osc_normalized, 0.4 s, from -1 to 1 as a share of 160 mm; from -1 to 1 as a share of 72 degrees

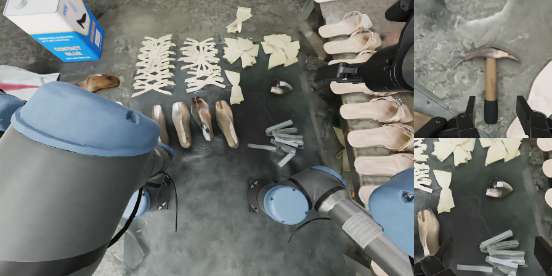R 325 -308 410, 46 -2 -89, -4 -100 0, 88. L 255 562 173, 0 0 -100, 71 71 0, 47. Camera 88 -3 751, 23 2 -97, 2 -100 -2

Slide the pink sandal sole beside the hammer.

[0.000, 0.000, 0.000, 0.000, 0.000, 0.000, -1.00, 0.481, 0.008, -0.093, 0.004, 0.000, -0.197, -0.11]
